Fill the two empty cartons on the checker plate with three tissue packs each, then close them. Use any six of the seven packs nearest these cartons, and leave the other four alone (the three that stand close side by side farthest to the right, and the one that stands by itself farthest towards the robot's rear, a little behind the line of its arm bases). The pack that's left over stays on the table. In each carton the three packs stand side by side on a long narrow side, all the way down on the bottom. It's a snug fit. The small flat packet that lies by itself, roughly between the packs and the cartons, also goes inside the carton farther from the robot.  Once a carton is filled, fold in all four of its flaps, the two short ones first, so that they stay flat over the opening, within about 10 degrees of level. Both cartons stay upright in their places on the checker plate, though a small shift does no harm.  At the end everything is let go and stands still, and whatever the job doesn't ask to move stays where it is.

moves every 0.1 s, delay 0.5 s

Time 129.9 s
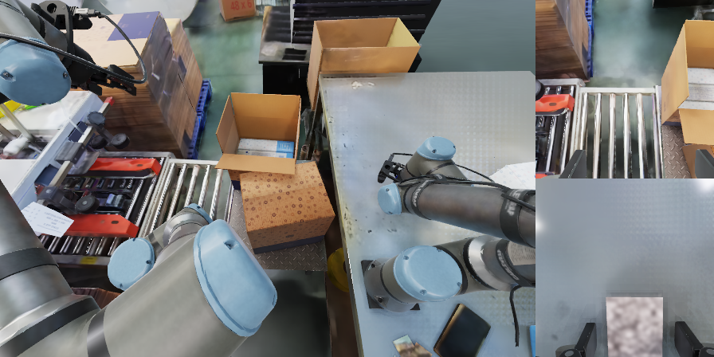C558 R609696343499600500556500583067 L403589374502587550600501495087

R500499501500500500495
R500500501500500500491
hold
R500500501500500500492
hold
R500500501500500500493
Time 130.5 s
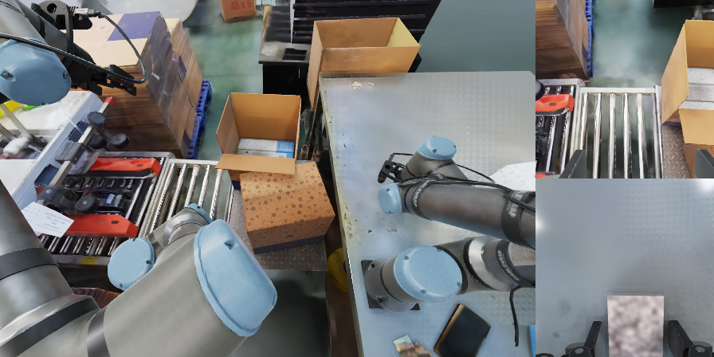C558 R609696343500600500556500583052 L403589374502587550600501495087

R500500500500500500495
hold
hold
hold
hold
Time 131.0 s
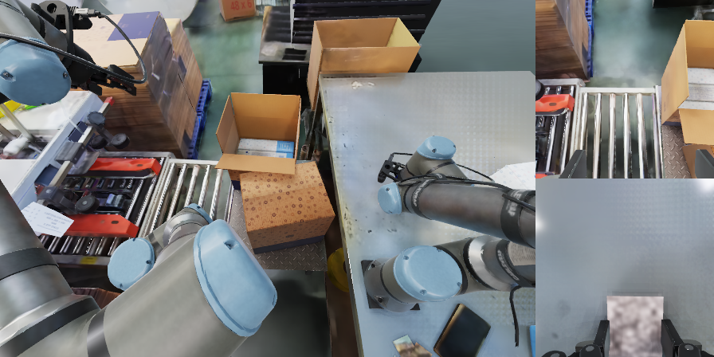C558 R609696343500600500555500583045 L403589374502587550600501495087

R500488500500500500490
R500477500
R495455504
R492443507
R481433515
R475434519
R464440527500499500490
R459446531500498500490
